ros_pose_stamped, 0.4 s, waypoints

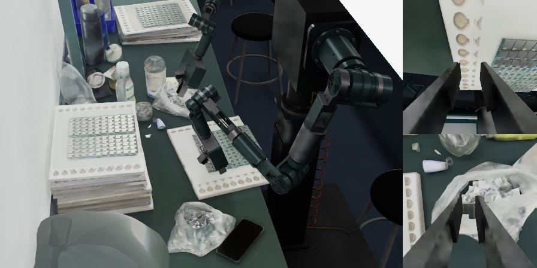R 384 -284 84, 42 4 -91, 8 -100 -1, 16. L 310 170 85, -33 -8 -94, 21 -98 1, 24. Camera 579 1542 1306, -12 -78 -61, -99 15 0
right_pose: {position: {x: 0.3842, y: -0.2838, z: 0.0842}, orientation: {x: -0.976, y: -0.036, z: -0.215, w: 0.013}}
right_gripper: {position: 0.0158}
left_pose: {position: {x: 0.3104, y: 0.1704, z: 0.0849}, orientation: {x: 0.980, y: 0.101, z: -0.170, w: 0.024}}
left_gripper: {position: 0.0245}

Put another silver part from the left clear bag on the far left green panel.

right_pose: {position: {x: 0.3003, y: -0.1542, z: 0.0853}, orientation: {x: -0.969, y: -0.058, z: -0.239, w: 0.017}}
right_gripper: {position: 0.0108}
left_pose: {position: {x: 0.3797, y: 0.2913, z: 0.0871}, orientation: {x: 0.969, y: 0.176, z: -0.168, w: 0.031}}
left_gripper: {position: 0.0240}
